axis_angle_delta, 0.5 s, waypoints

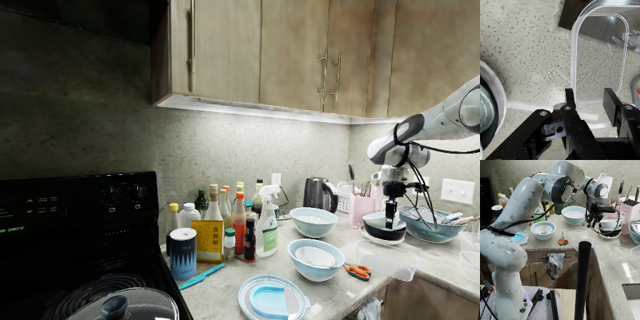R 560 -413 137, -8 19 -98, -39 90 21, 35. Camera 135 470 459, 88 -46 -10, -46 -89 2

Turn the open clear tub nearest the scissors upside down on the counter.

position: -0.4 1.2 -7.9; rotation: 0.05 0.08 1.00 0.5; gripper: 3.5
